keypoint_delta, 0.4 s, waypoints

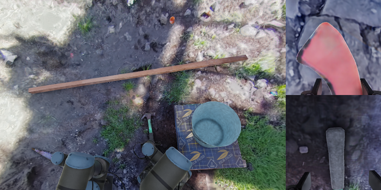R -63 1466 170, 2 98 21, -100 4 -8, 88. L -637 1441 7, -2 99 -17, -17 -17 -97, 59. Camera 1563, -8 93 37, 100 9 0

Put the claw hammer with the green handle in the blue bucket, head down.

R500500500495500500504500501 L464415521559501531545487453
